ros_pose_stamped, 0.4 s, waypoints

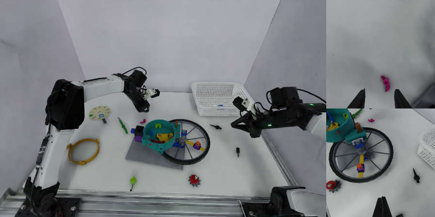R 256 -279 212, 42 62 -67, 83 -56 0, 0. L 466 106 104, 35 -30 -89, -85 -50 -16, 32. Camera -174 11 666, 75 0 -66, 2 -100 2
right_pose: {position: {x: 0.2556, y: -0.2790, z: 0.2116}, orientation: {x: -0.807, y: -0.427, z: -0.360, w: 0.191}}
right_gripper: {position: 0.0000}
left_pose: {position: {x: 0.4658, y: 0.1061, z: 0.1038}, orientation: {x: 0.835, y: -0.497, z: 0.231, w: 0.040}}
left_gripper: {position: 0.0325}

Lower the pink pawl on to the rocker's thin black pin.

right_pose: {position: {x: 0.2556, y: -0.2790, z: 0.2117}, orientation: {x: -0.807, y: -0.427, z: -0.361, w: 0.191}}
left_pose: {position: {x: 0.4482, y: 0.1252, z: 0.0675}, orientation: {x: 0.862, y: -0.482, z: 0.147, w: 0.065}}
left_gripper: {position: 0.0316}
